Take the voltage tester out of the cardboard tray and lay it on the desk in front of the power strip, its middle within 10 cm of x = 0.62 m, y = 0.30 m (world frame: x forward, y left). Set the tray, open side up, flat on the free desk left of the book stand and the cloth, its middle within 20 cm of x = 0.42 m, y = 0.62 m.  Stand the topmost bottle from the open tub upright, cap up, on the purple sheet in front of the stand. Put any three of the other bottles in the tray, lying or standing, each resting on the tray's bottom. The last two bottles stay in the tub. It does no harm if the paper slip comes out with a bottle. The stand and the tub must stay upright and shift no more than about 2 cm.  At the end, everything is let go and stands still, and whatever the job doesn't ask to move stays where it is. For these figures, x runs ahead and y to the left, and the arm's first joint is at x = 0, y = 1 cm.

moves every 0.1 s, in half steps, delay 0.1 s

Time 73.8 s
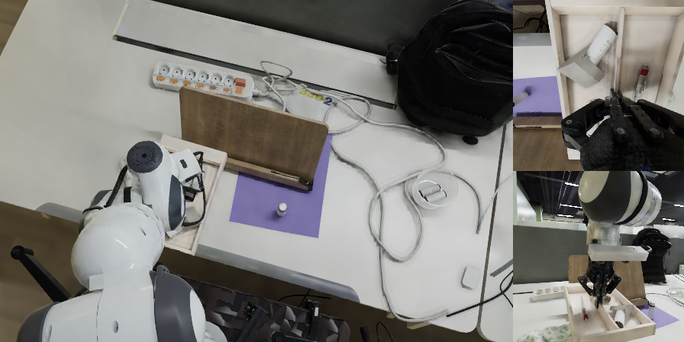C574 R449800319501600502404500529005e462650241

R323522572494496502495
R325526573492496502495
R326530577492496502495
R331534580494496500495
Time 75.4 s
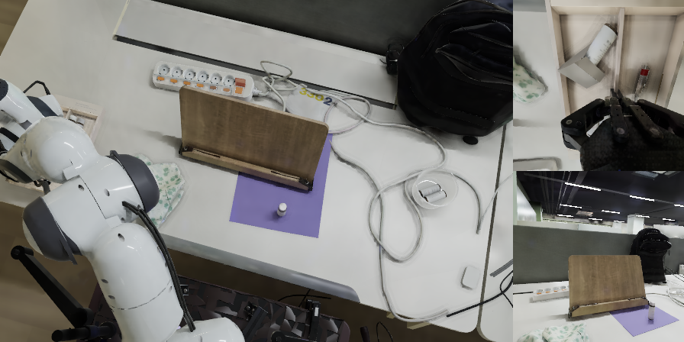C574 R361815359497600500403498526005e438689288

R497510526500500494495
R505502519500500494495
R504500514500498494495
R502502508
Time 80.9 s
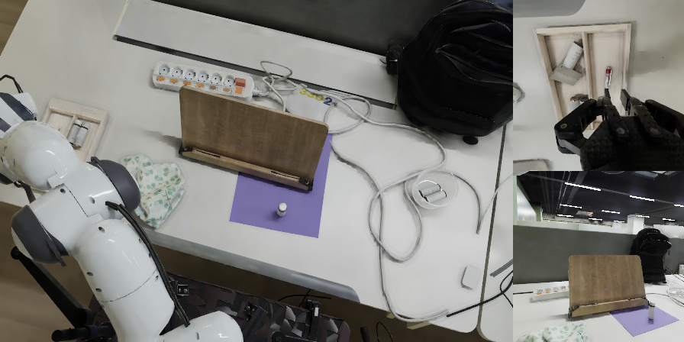C574 R347815362500600502405499532026e428700288

hold
hold
hold
hold
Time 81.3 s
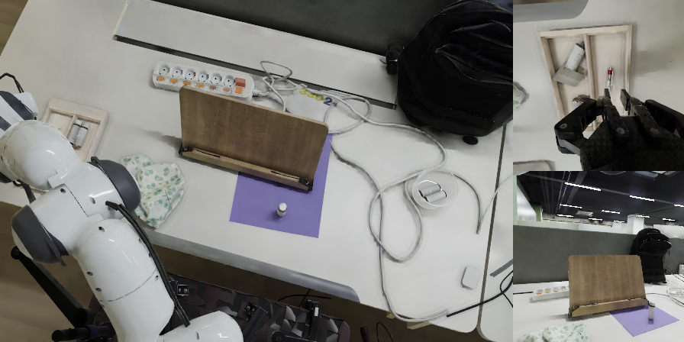C574 R347815361500600500406500534026e428700288

hold
hold
hold
hold
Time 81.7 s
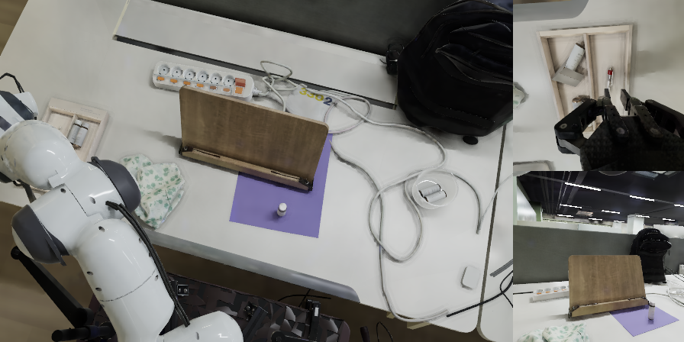C574 R347816362500600499406500533026e428700288

R501524496
R502548493
R502568493
R499580498
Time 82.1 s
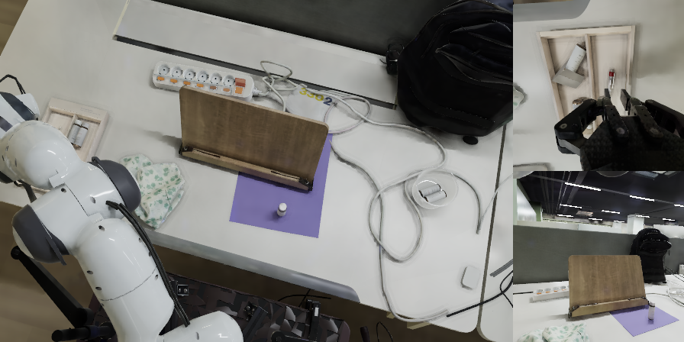C574 R348818360501600498405501533026e428702289

R497574505
R495564512507502502500
R493544514509500502500
R493528514509500502500
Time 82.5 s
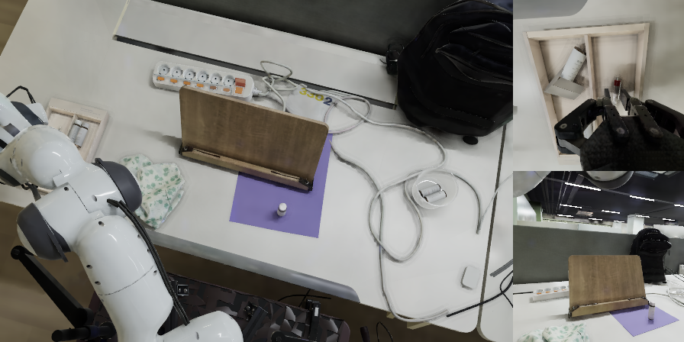C574 R348829359500600496406502533026e427707290

R493516514508500500500
R495510514506500500500
R497508513506500500500
R499506513506500500500
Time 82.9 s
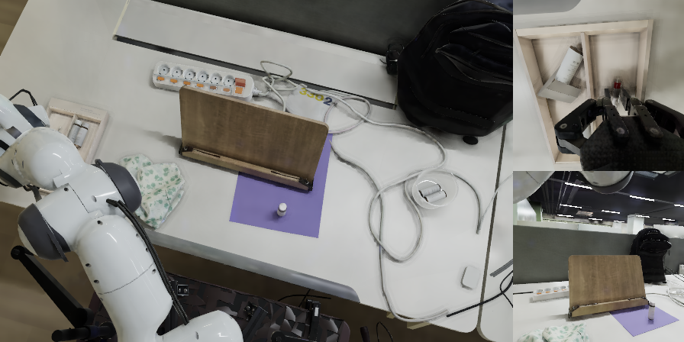C574 R348832359500600497406501533026e426709290

R499506513506500500500
R499506513506500500500
R499506511506500500473
R499506511506500500473
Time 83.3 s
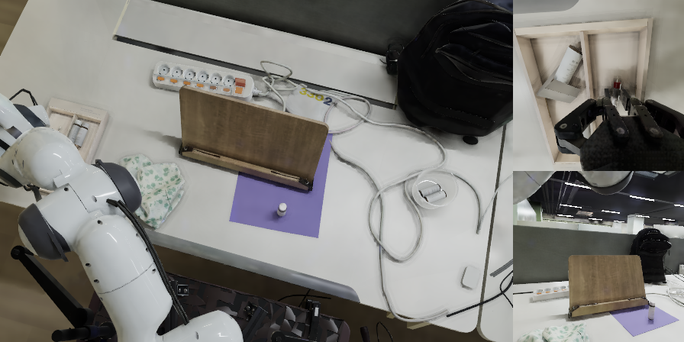C574 R348832359500600497406501533025e426710290

R500506508506500498476
R500506506506500498486
R501506504504500499491
R501506504504502499491
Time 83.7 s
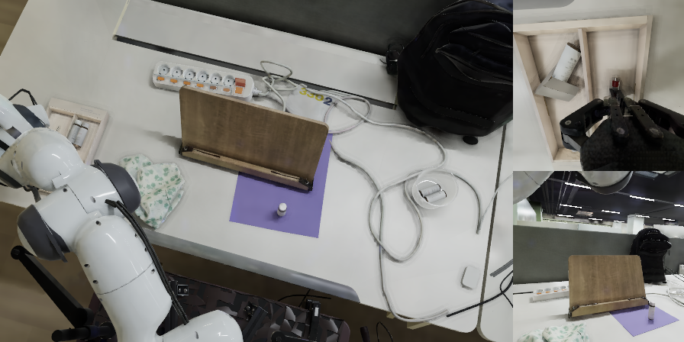C574 R348832360500600498405501533008e425710290

R501506504502502499491
R501506504
R503506503
R503506503
R503506503
R503492503
R503480503
R505458503
R506434500
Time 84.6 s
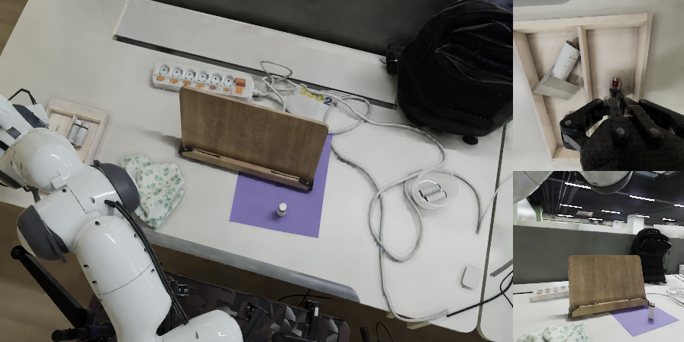C574 R347832361500600500405500532008e425709290

R510410499
R515392496
R520410489
R523436477493502498491
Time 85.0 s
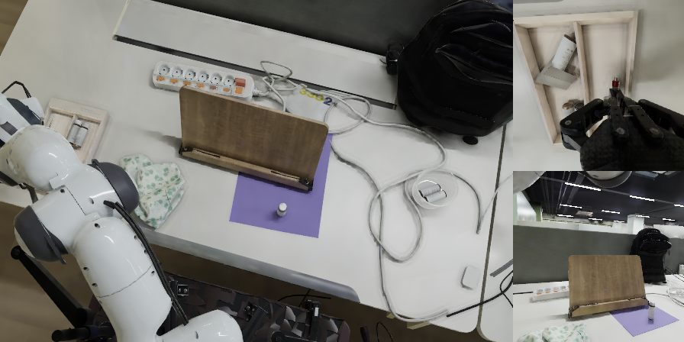C574 R346824364499600503405498532008e426706289

R523460471491502498491
R522476467491502498491
R520480468491502498491
R517478469491502498491
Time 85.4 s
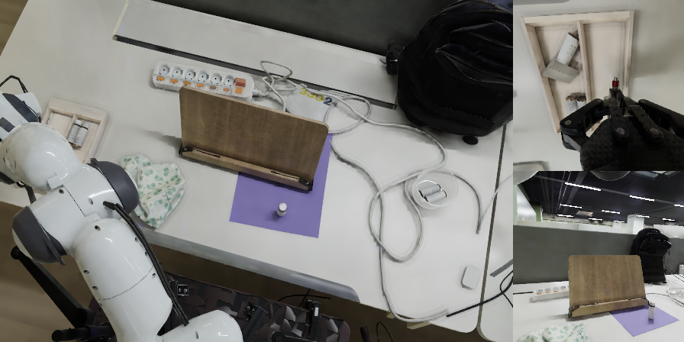C574 R347820365499600503405498533008e427703289

R513478472491502498491
R512482476493500498491
R508492483
R504500491
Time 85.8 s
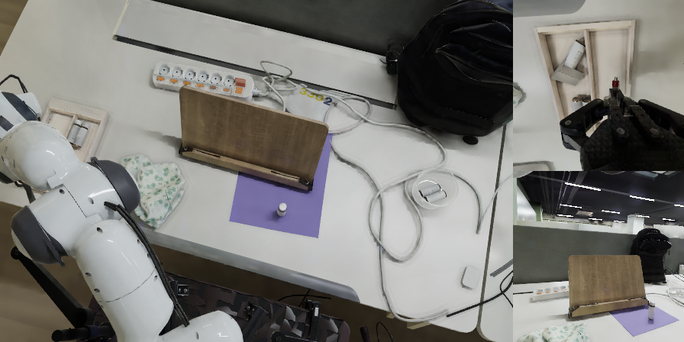C574 R349817362500600500406500534008e428700288

R501506496
R498508501
R497506503
R495504505
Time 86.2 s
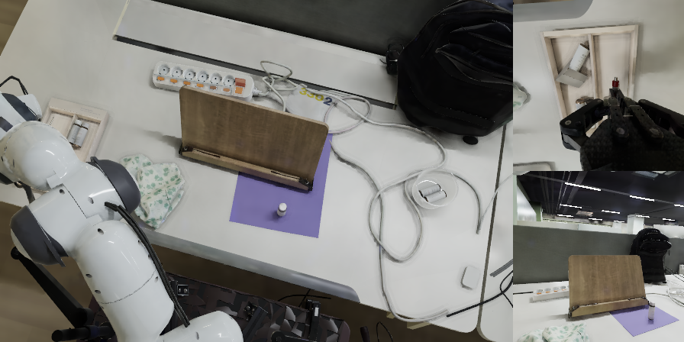C574 R350817360501600499406501533008e429699288

R496502507
R496502507
R496502507
R495502505
R495502505
R493502506
R544502524
R595504539
R642504553
R672502556
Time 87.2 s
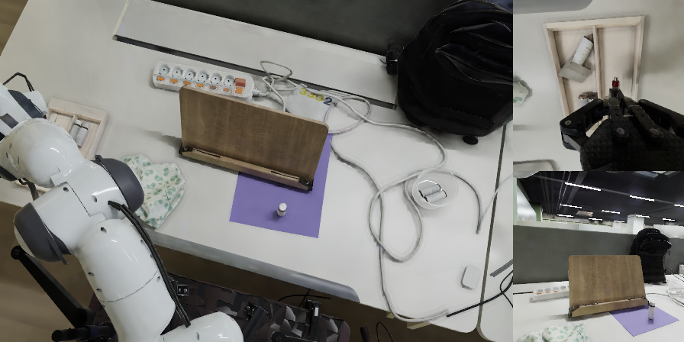C574 R355817364500600499406501533008e431698289

R682496547
R680488539
R674486532
R671486529
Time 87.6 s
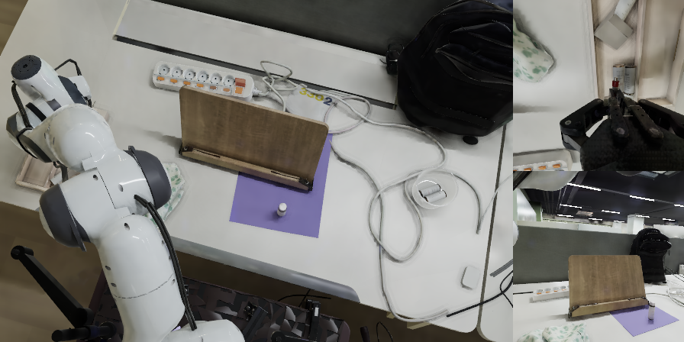C574 R381819376500600499406500534008e443695293

R671486529
R672488531
R652504526
R632520523
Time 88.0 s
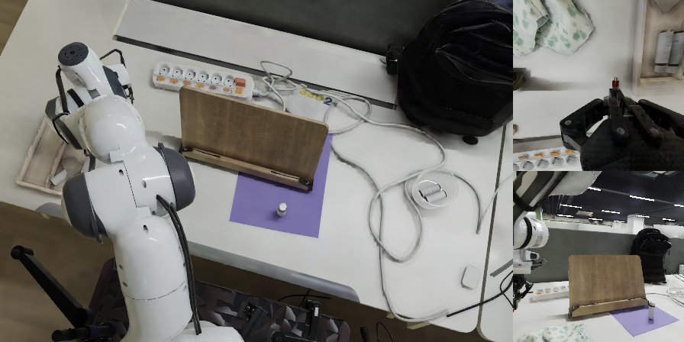C574 R406819384500600499406500534008e453691294

R592540511
R559552505
R532562502
R521568503
